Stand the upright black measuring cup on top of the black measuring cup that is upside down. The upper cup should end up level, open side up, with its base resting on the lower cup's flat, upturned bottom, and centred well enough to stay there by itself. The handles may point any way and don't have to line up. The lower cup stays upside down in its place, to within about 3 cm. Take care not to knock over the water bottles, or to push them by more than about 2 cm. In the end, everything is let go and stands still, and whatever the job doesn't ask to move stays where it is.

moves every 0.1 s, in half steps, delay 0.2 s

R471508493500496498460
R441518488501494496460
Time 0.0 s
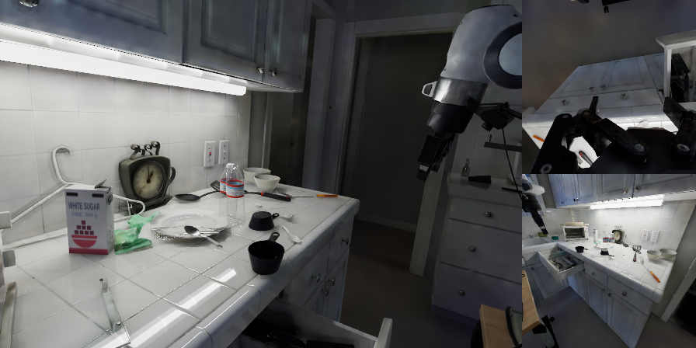C512 R600533418495597522431513428084e684460316

R392532477501488494460
R357544471499482492470
R335552468498478487480
R327554470498474486489
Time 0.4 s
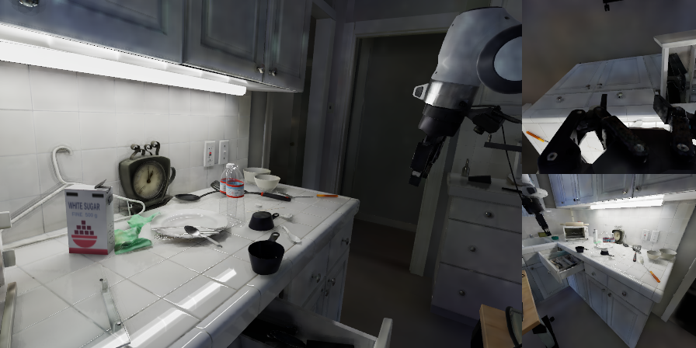C512 R589537415496597524436516424053e680456321

R322558471497472483500
R320560473497470483500
R320562475499468482500
R319564479501468482500
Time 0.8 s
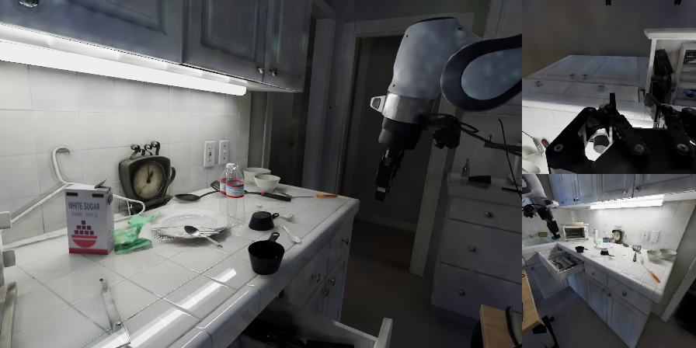C512 R566545408499597524450521416042e665447334

R321566481505468483500
R321570481505468485500
R321576479504470487500
R321580479504474487500
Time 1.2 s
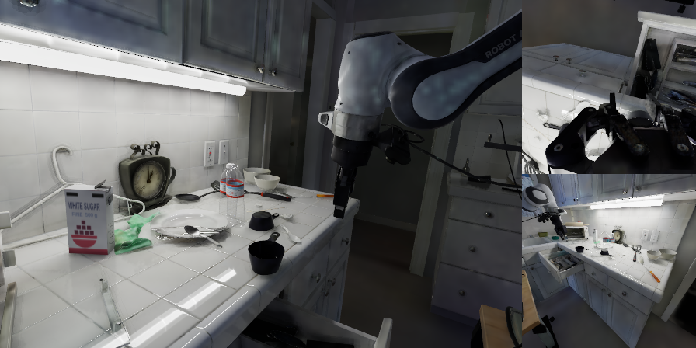C512 R542554403503596526468526409042e643444348

R331582481504480490500
R339582482503488492500
R370572488503494494500
R396558492
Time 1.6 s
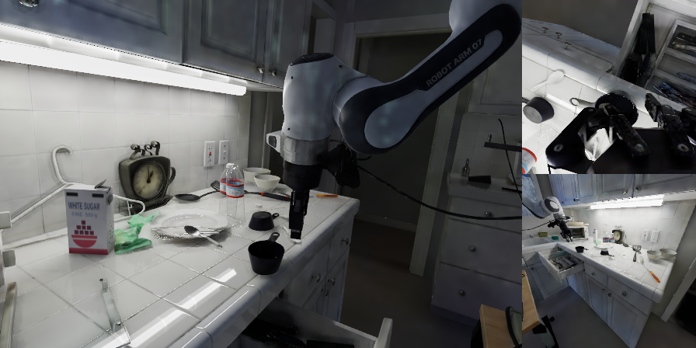C512 R519566398504596529482529406042e622448360

R433534501
R461512505
R480498509
R492490509
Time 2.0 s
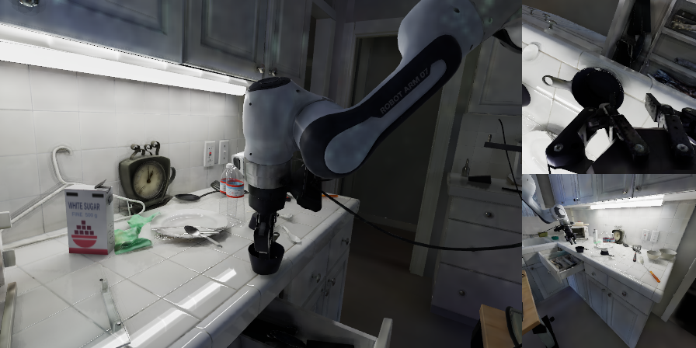C512 R506574396505596528484528406042e609454366

R497490506
R499492504
hold
hold
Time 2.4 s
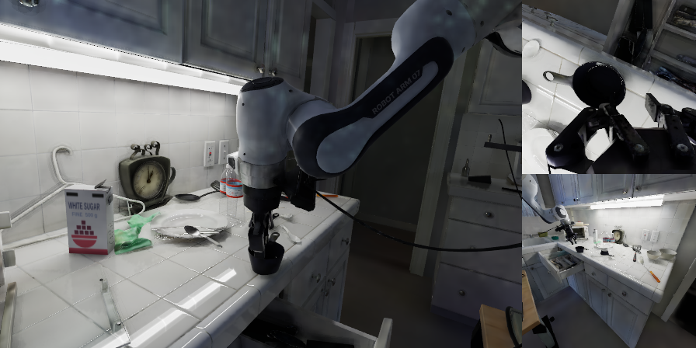C512 R505573397505595530483530406042e607455366

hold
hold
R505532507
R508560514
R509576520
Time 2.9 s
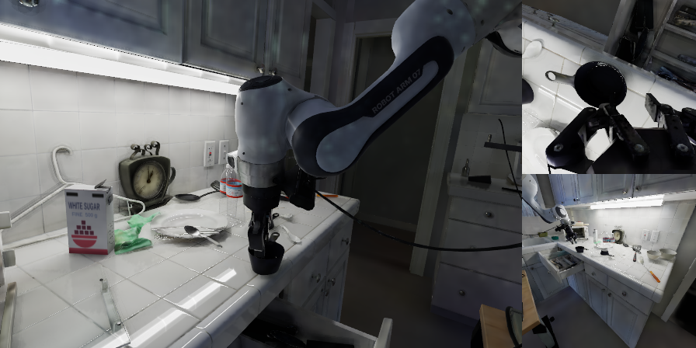C512 R506573397506595530483531406042e607456367

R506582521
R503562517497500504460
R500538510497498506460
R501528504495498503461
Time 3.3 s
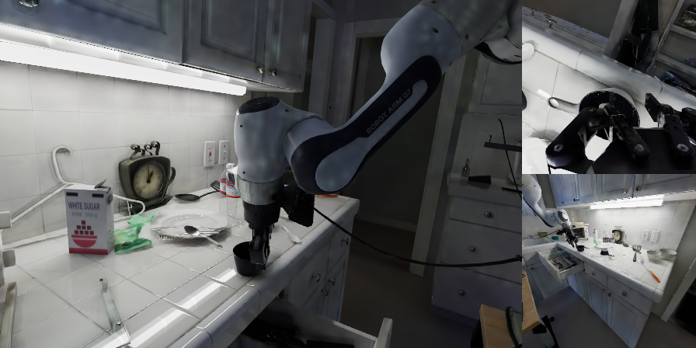C512 R507582400508595531483532407041e604458369

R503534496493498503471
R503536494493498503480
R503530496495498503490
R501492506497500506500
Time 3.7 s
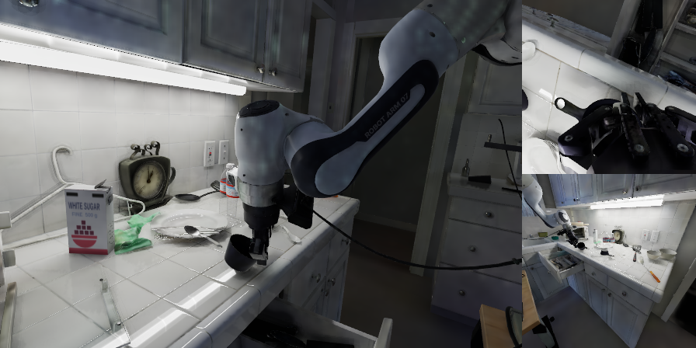C512 R507584401508595531483532407001e603459369

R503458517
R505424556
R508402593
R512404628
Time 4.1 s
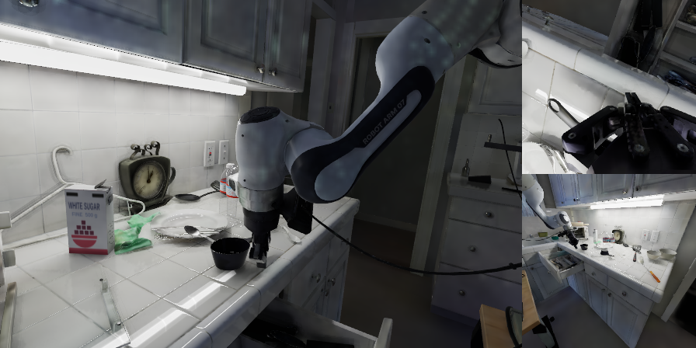C512 R506584402506595531483531407001e603459370

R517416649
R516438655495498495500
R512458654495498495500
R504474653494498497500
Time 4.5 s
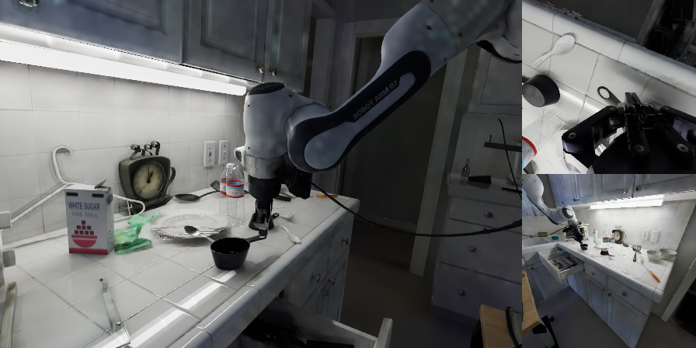C512 R508571425504595532481532407001e607458374

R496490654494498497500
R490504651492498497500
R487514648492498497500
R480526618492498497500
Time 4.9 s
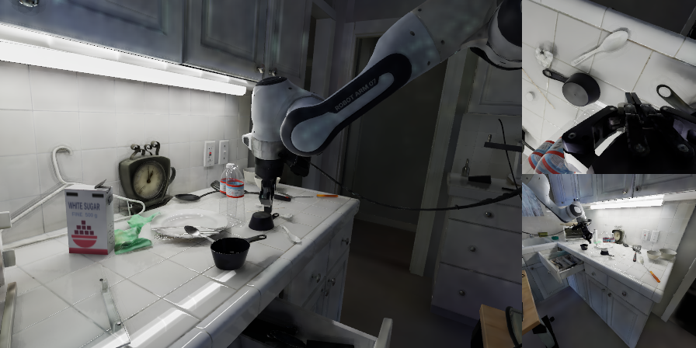C512 R510567450505594532482533407001e606461381

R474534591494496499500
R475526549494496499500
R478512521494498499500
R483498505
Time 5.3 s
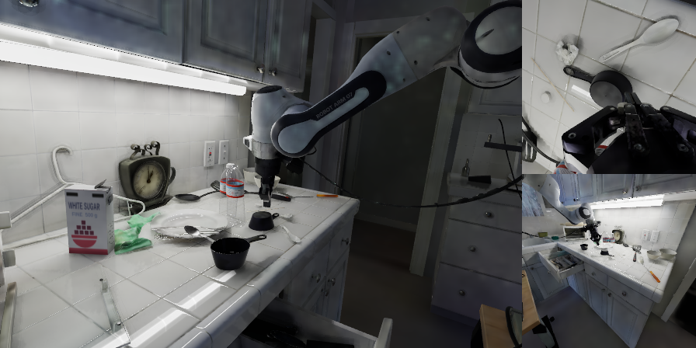C512 R509571466506595532482532407001e603468388

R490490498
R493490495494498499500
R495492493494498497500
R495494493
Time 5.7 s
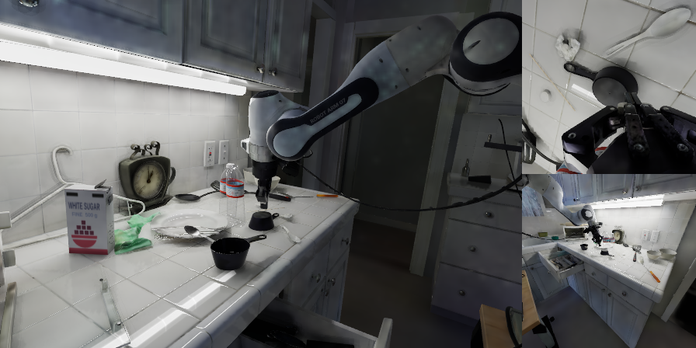C512 R508573468505595531482532407001e601471390

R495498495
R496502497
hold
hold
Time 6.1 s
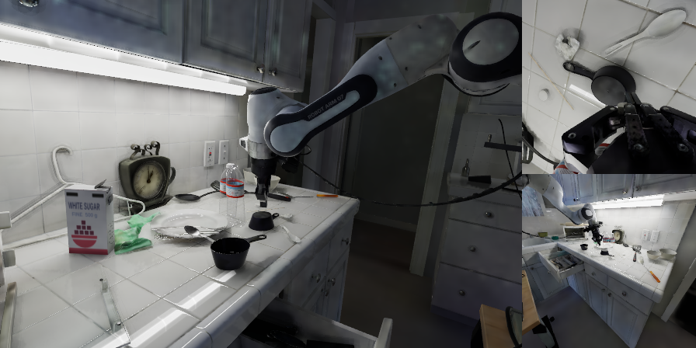C512 R507572467506595530483530406001e601471390

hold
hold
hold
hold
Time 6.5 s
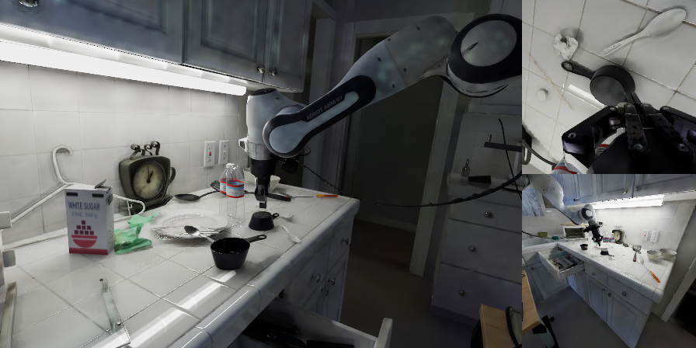C512 R507572467506595529483530406001e600472390

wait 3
R493494472500502500540
R483490446500504500540
R466484403500510500539
R454478368500516500530
R449474347502522500521
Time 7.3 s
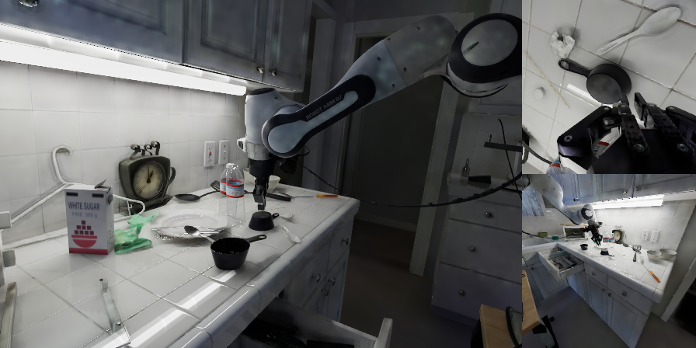C512 R504572462506596529482529406021e599471388

R450474341502524500512
R454480344502526500500
R457484350502528502500
R456492356502528502500
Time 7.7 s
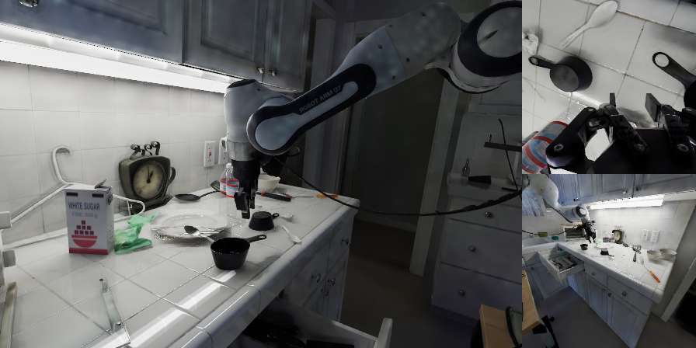C512 R494569438509596527474529408042e595470381

R453498358502526502500
R452508366502522500500
R450520376502520500500
R458528403502514500500
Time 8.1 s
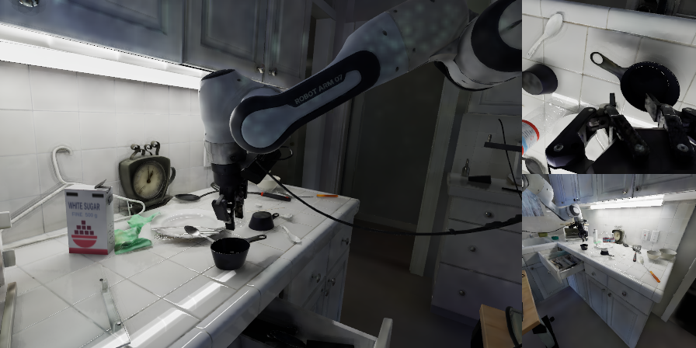C512 R487568415512596526464529411042e591470373

R464532427502510502500
R476524463502508502500
R486514487502506502500
R491506503502506502500
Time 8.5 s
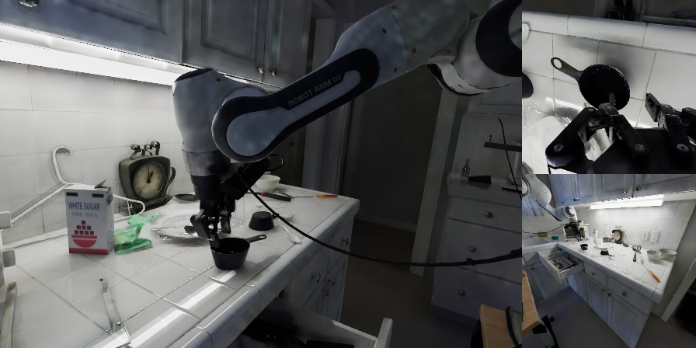C512 R482572400513596526461529413042e588473369

R495502505
R497502506
R497502504
R497502504
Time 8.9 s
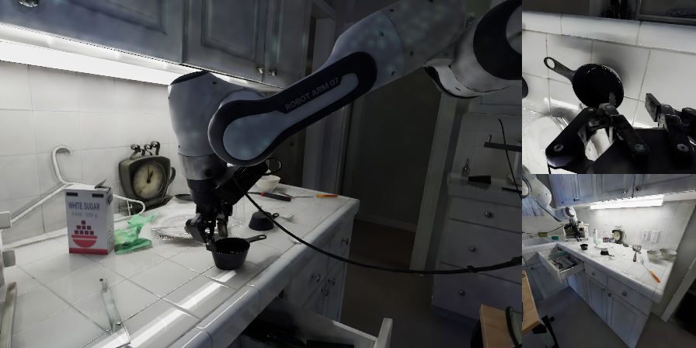C512 R481573400513596526460529413042e587474369

R499502504
R499502504
hold
hold
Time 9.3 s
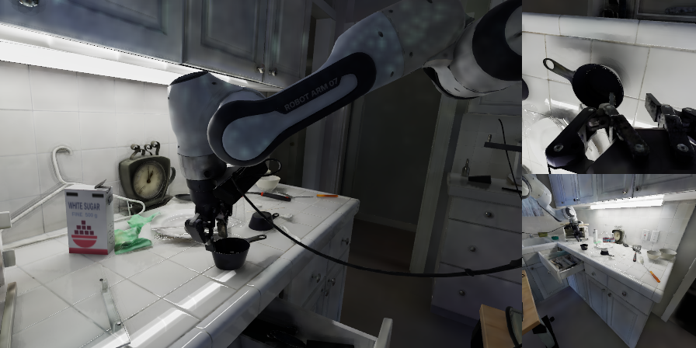C512 R481573400513596526458529414042e587474369

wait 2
R502528513
R502558525
R503576529
R501584529
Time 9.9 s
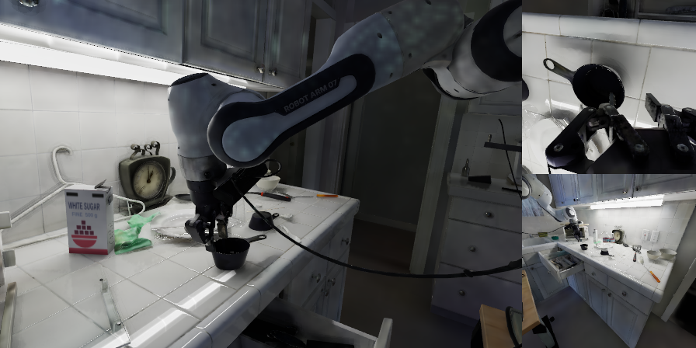C512 R481575401514596526458529414042e586475369

R501562518500498502460
R501536508500498502460
R498512502501498504461
R496500499501498504471
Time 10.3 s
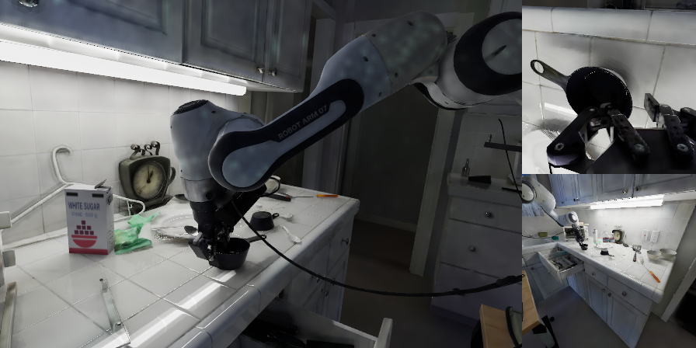C512 R482586405515596526458530414030e584479371

R496498499501498504480
R498498500501498504490
R501478504
R507460509
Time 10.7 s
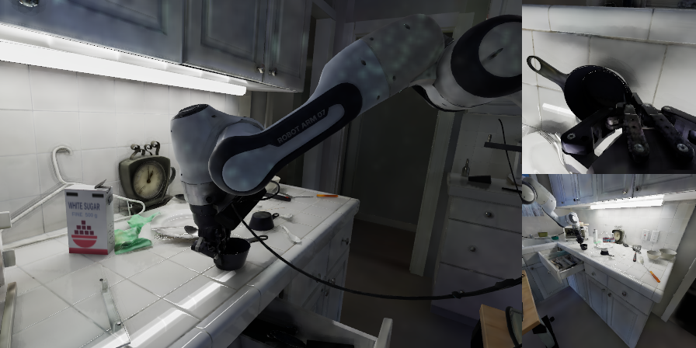C512 R482586405514596526458529414003e583479372

R525434541502492500500
R543414568500486500497
R564414598500474498497
R580424615498466498498
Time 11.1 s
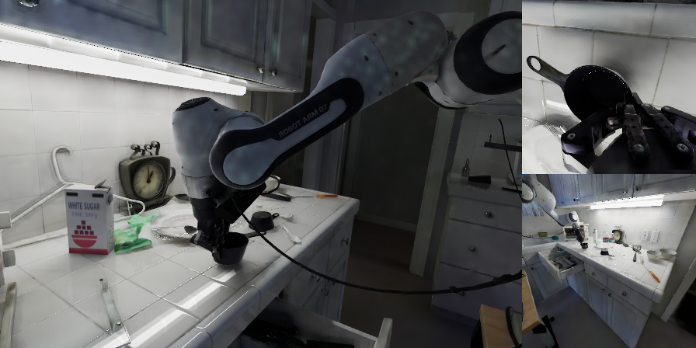C512 R481582408512596527459529414003e585477372

R586442622498460498497
R587458621498456498497
R585472618498454498497
R581480618500454498498
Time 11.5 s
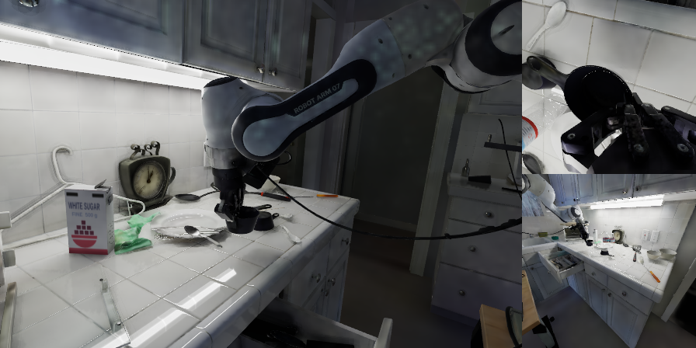C512 R489571427508596528472529409003e593470377

R577488619500460500498
R573492620500464500497
R563500616500474500498
R554506613498484500498
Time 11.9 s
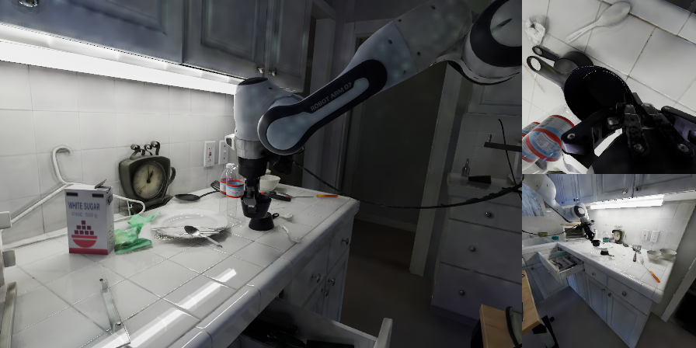C512 R501568450503596529492530405003e601466383

R528518584498490500498
R502528561498492502498
R482526531498494502498
R477518514496494501498
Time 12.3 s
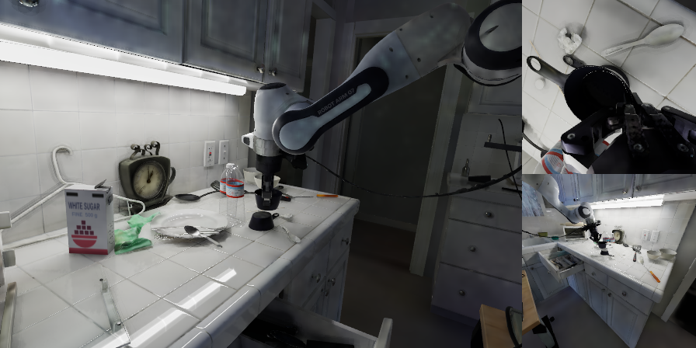C512 R510570466502595531497531405003e604467388

R479508506498496502498
R483500503
R486498500
R488498498
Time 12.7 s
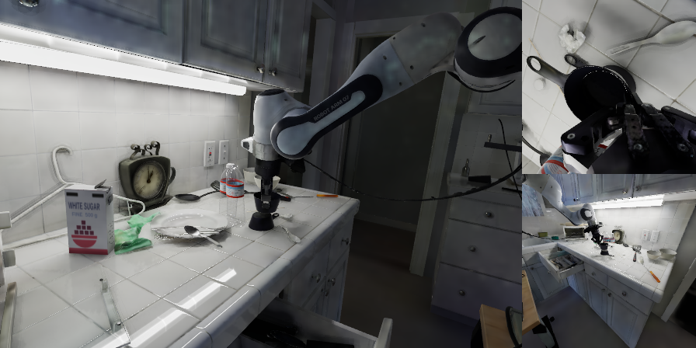C512 R508572468502595530498530405003e603469389

R490500498
R492502499
R496502499
hold
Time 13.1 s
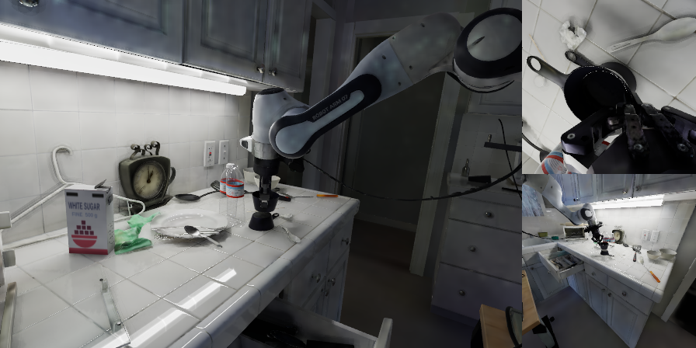C512 R507572468501595530499530405003e602469390

hold
hold
hold
hold
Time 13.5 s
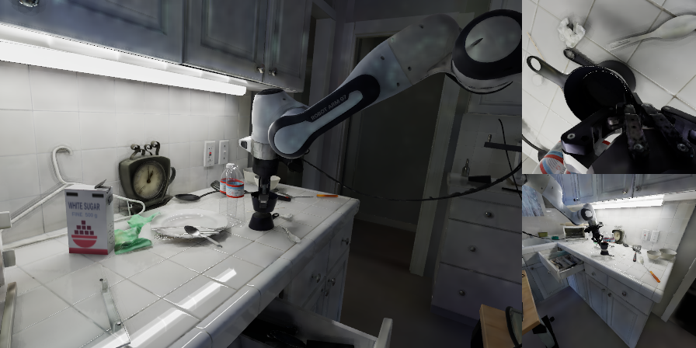C512 R507572468501596529499529404003e602470390

hold
R500510500
R496520499
R496526499
R494528501
R493520503
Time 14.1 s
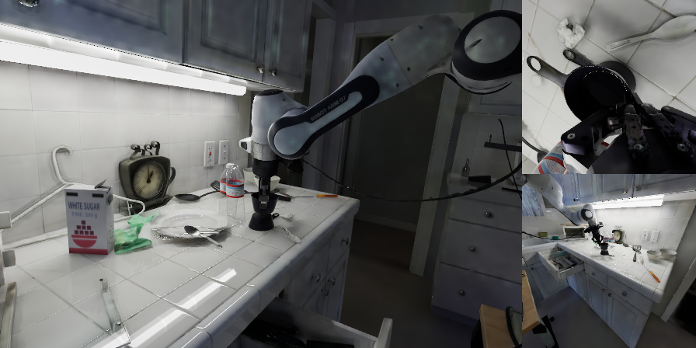C512 R507574468501596529499529404003e601470390

R495510505
R495504505502500502540
R495502505502500502540
R495500503502500502537
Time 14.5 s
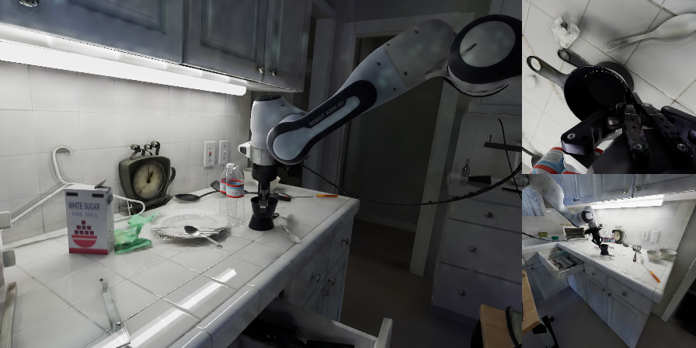C512 R507576467502596529499529404004e601471390

R495502503502500502528
R497478495502500502518
R500456488500500502509
R502418474
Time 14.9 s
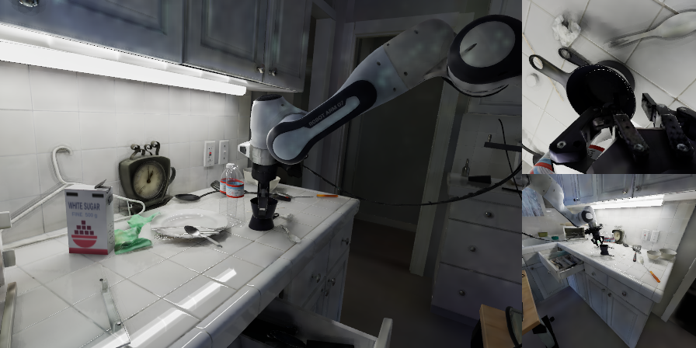C512 R506576468501596529499529404042e601471390

R505386460
R512380453
R516388454
R518428465
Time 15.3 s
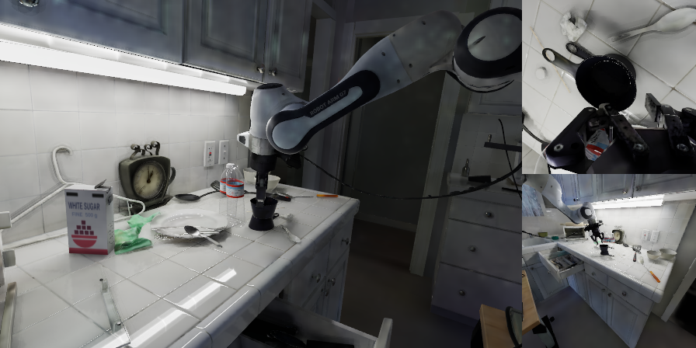C512 R504564466498595530498530405042e603468388

R519464475
R520490481497500495500
R519502485497500495500
R517502485497500495500
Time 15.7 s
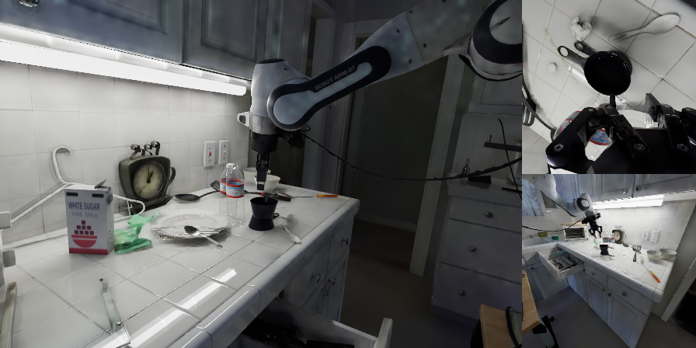C512 R504554463498595530498530405042e605464385

R515500486
R512496490
R509494493
R507494497
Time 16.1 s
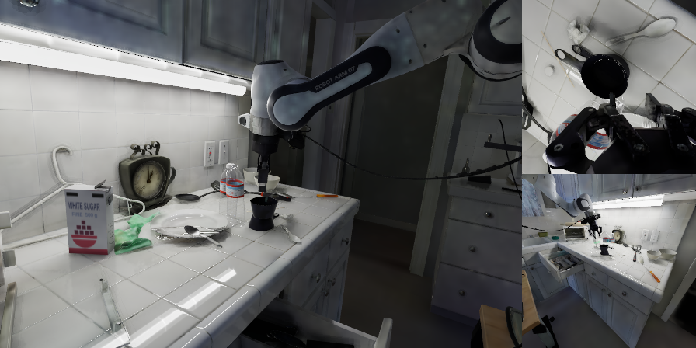C512 R505555462500596529499529404042e605464384

R504496499
hold
hold
hold
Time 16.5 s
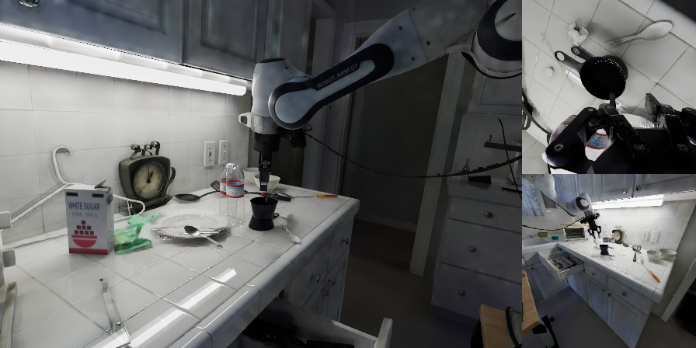C512 R506554461500596529499529404042e606463384

hold
hold
hold
hold
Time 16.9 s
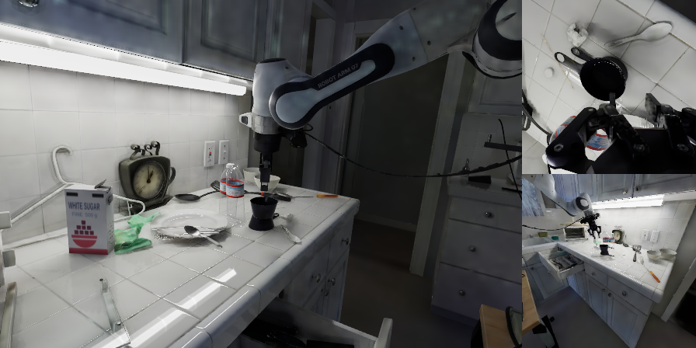C512 R506555461501596529499529404042e606463384

hold
hold
hold
hold
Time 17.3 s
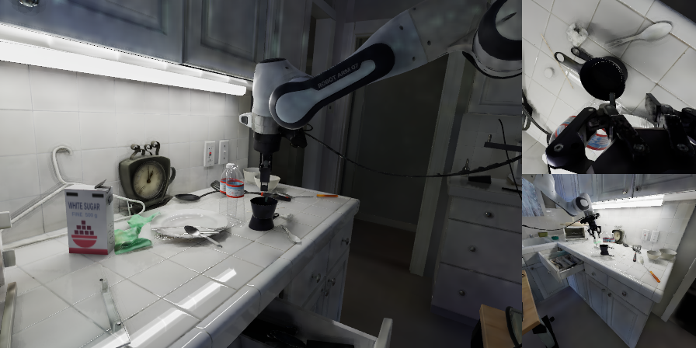C512 R506555461501596529499529404042e606463384

hold
hold
hold
hold
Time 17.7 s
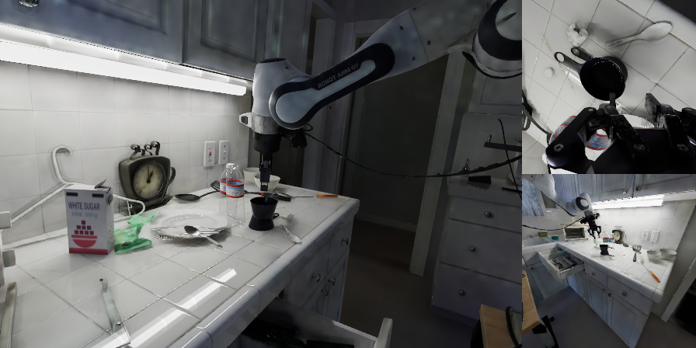C512 R506555461501596529499529404042e606463384

hold
hold
hold
hold
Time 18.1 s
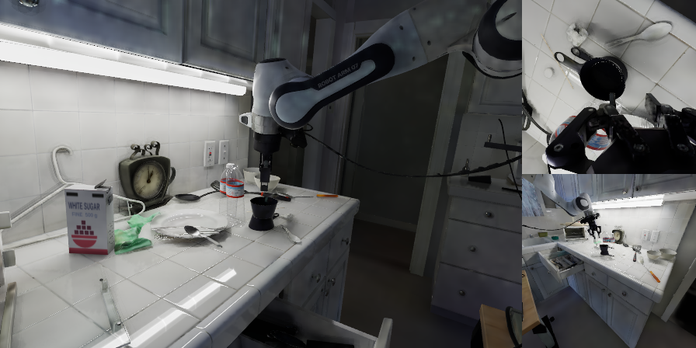C512 R506555461501596529499529404042e606463384

done
